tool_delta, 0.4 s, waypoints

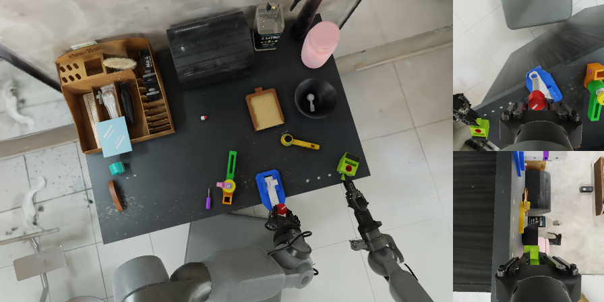R 412 1103 44, -39 0 92, -4 -100 -1, 18. L 178 1032 -59, 9 92 38, -97 -2 26, 35. Camera 1150, 1 99 12, 100 -1 0

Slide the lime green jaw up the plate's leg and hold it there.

R540490410500506499485 L500500500500500500485
